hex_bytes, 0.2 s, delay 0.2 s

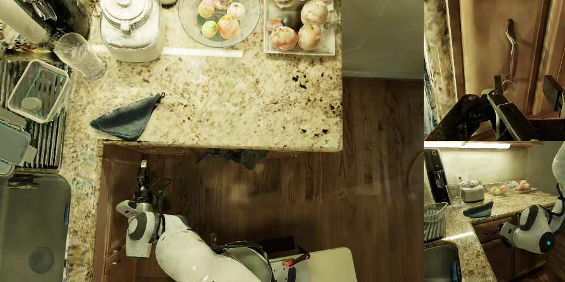R -251 1129 34, -5 45 89, 1 89 -45, 50. Camera 1044, 1 99 12, 100 -1 0

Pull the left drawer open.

7FD7FB9448077F97F89CF
